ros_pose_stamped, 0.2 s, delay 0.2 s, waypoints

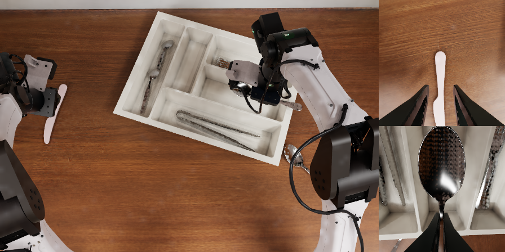R 436 -157 89, 6 -4 -100, 94 -33 7, 6. L 446 377 63, 46 -10 -88, -21 -98 0, 35. Camera 59 51 903, 34 -3 -94, -2 -100 2
right_pose: {position: {x: 0.4360, y: -0.1575, z: 0.0892}, orientation: {x: 0.814, y: 0.580, z: 0.015, w: 0.032}}
right_gripper: {position: 0.0058}
left_pose: {position: {x: 0.4463, y: 0.3766, z: 0.0629}, orientation: {x: 0.965, y: -0.103, z: 0.239, w: 0.025}}
left_gripper: {position: 0.0355}

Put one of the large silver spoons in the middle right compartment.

right_pose: {position: {x: 0.4710, y: -0.1148, z: 0.0918}, orientation: {x: 0.829, y: 0.557, z: 0.030, w: 0.039}}
right_gripper: {position: 0.0000}
left_pose: {position: {x: 0.4457, y: 0.3781, z: 0.0646}, orientation: {x: 0.964, y: -0.102, z: 0.244, w: 0.033}}
left_gripper: {position: 0.0362}
